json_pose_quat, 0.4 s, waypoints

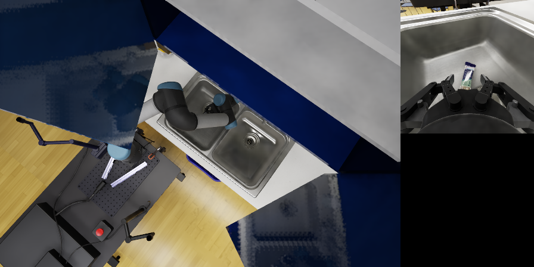R 499 -236 -62, -65 31 -69, 43 90 0, 70. Camera 172 -429 1480, 14 11 -98, 61 -79 0
{"arm": {"position": [0.499, -0.236, -0.062], "rotation": [0.382, -0.201, -0.898, -0.084], "gripper": 0.070}}

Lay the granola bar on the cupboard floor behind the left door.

{"arm": {"position": [0.499, -0.236, -0.100], "rotation": [0.383, -0.200, -0.898, -0.084], "gripper": 0.066}}
